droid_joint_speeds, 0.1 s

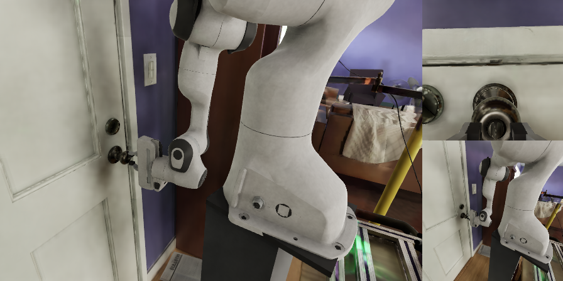R joints -34 85 8 -98 128 94 -50, 553 -92 -184, 95 32 1, 1 2 -100, 25. Camera -134 344 267, 55 -73 -42, -78 -62 7

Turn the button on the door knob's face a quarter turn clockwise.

[-0.01, -0.01, -0.02, -0.02, -0.01, -0.03, -0.01, 0.68]
